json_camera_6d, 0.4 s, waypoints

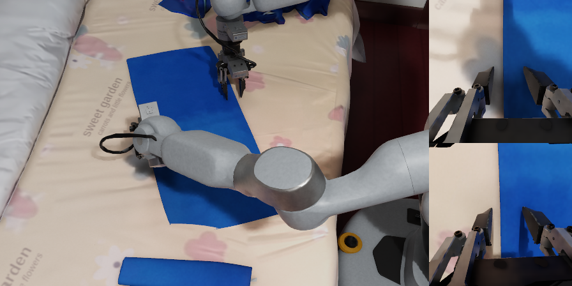R 59 -143 1409, 7 81 58, -96 21 -18, 44. L -168 23 1263, -17 11 98, 96 -21 18, 43. Camera 1005, 0 -65 -76
{"right": {"position": [0.059, -0.143, 1.409], "rotation": [0.266, 0.542, -0.797, -0.962, 0.209, -0.178], "gripper": 0.044}, "left": {"position": [-0.168, 0.023, 1.263], "rotation": [-0.222, -0.973, 0.070, 0.961, -0.206, 0.185], "gripper": 0.043}}

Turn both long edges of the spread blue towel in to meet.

{"right": {"position": [0.059, -0.138, 1.418], "rotation": [0.252, 0.545, -0.800, -0.966, 0.195, -0.172], "gripper": 0.043}, "left": {"position": [-0.166, 0.031, 1.274], "rotation": [-0.224, -0.972, 0.072, 0.961, -0.209, 0.181], "gripper": 0.043}}
